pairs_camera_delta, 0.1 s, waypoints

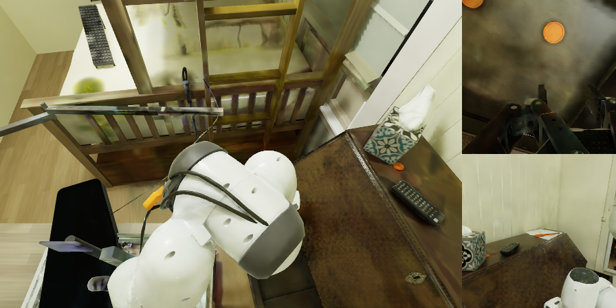R 163 239 979, 7 46 88, -64 -66 40, 46. Camera 950, 0 -56 -83

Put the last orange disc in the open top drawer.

position x=+46 y=-47 z=-76 rotation rx=+3.3 ry=-1.8 rz=-6.7 grip=-40
